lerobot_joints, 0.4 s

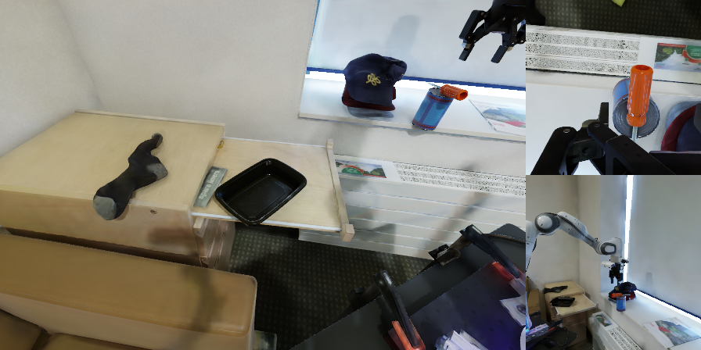R joints -36 20 -4 -103 2 121 -14, 484 -405 263, -3 2 -100, 48 88 0, 80. Camera 140 375 406, 67 -34 -66, -42 -91 5
{"j1.pos": -36.2, "j2.pos": 20.1, "j3.pos": -4.1, "j4.pos": -102.8, "j5.pos": 1.7, "j6.pos": 121.0, "j7.pos": -13.8, "grip.pos": 90}

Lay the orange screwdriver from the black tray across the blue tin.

{"done": true}
